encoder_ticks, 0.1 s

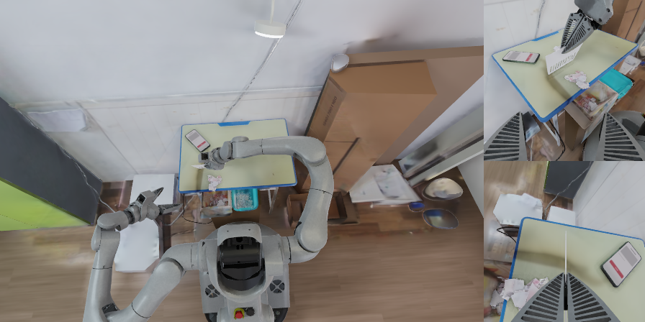R joints 56 -22 -104 -107 76 -50 8, 499 159 120, 26 45 -85, 95 3 31, 1. L joints 116 41 -76 -144 -46 45 -55, 319 324 150, 55 -50 -67, -67 -74 0, 119. Camera -139 -15 1327, 47 -1 -88, -6 -100 -2
2681,1795,864,829,2913,1483,2139,1,3371,2515,1179,415,1520,2566,1419,119

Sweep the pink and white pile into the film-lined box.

2660,1798,862,831,2905,1491,2122,0,3371,2515,1179,415,1520,2566,1419,119
